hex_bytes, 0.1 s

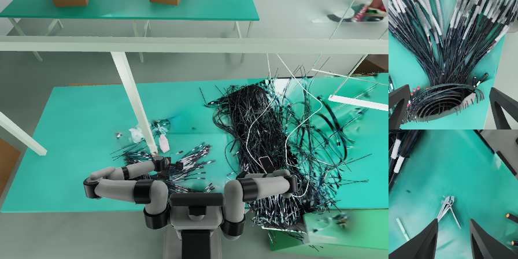R 286 1329 405, 1 100 -1, -71 0 -70, 34. L -146 1162 476, 3 100 -4, -1 -4 -100, 89. Camera 1374, 2 83 56, 100 -2 0

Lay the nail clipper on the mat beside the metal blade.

81081080A8008008009A4800800800800800800027
